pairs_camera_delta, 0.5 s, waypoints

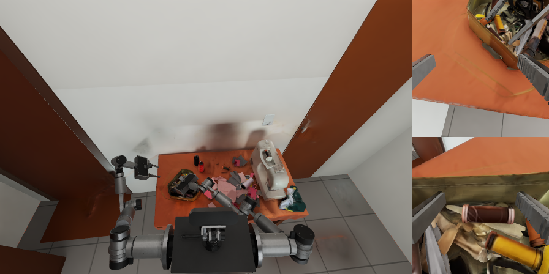R -222 330 1316, -64 -2 77, 63 -59 51, 68. L -352 255 1252, 65 34 68, 27 73 -63, 79. Camera 1274, 1 -65 -76

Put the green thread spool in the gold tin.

R: position x=+16 y=-13 z=-30 rotation rx=+0.4 ry=-0.1 rz=+0.0 grip=+14 | L: position x=+0 y=+0 z=+0 grip=+1
